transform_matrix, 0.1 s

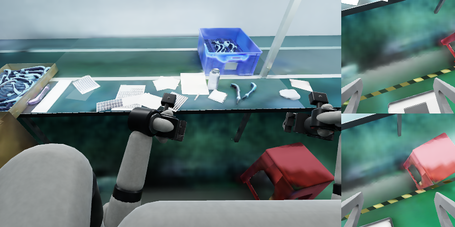R 469 -406 184, 59 -19 -78, -30 -95 0, 90. L 470 72 183, 60 -16 -78, -27 -96 -1, 89. Base. Camera 63 62 652, 72 0 -70, 0 -100 -1
right matrix: 0.747 -0.303 0.592 0.469 -0.237 -0.953 -0.188 -0.406 0.622 0.000 -0.783 0.184; gripper: 0.090
left matrix: 0.753 -0.271 0.600 0.470 -0.219 -0.962 -0.160 0.072 0.621 -0.011 -0.784 0.183; gripper: 0.089
base: 0.000 0.000 0.000

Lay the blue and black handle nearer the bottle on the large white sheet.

right matrix: 0.747 -0.303 0.592 0.469 -0.237 -0.953 -0.189 -0.406 0.622 0.000 -0.783 0.184; gripper: 0.089
left matrix: 0.753 -0.272 0.600 0.470 -0.219 -0.962 -0.161 0.072 0.621 -0.011 -0.784 0.183
base: 0.009 0.004 0.000
